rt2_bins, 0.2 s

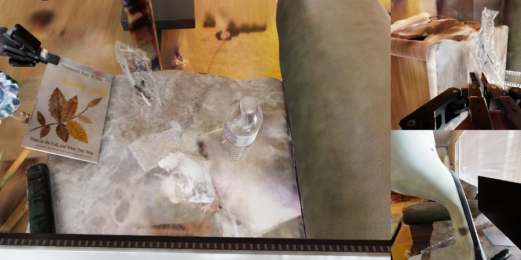R 355 -156 78, 6 83 -55, 8 54 84, 7. Camera 806 152 575, -46 2 -89, 4 100 0

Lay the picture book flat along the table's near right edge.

0 128 128 127 129 128 129 254
